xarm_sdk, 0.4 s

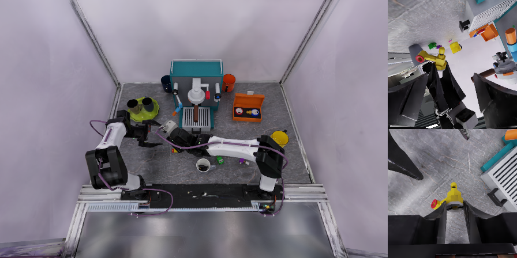R 224 123 131, 56 52 -64, 75 -64 14, 30. L 254 205 149, 22 -74 -64, 90 -11 43, 83. Camera -171 29 951, 50 1 -87, 0 -100 -1
right.set_servo_cartesian([223.6, 123.1, 131.0, 167.9, -49.2, 58.8])
right.set_gripper_position(304)
left.set_servo_cartesian([253.8, 204.6, 149.1, 146.1, 39.6, 59.9])
left.set_gripper_position(839)

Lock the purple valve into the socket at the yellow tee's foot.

right.set_servo_cartesian([246.4, 143.6, 153.1, 178.1, -59.1, 47.2])
right.set_gripper_position(0)
left.set_servo_cartesian([235.4, 204.5, 148.9, 132.8, 30.3, 44.4])
left.set_gripper_position(850)
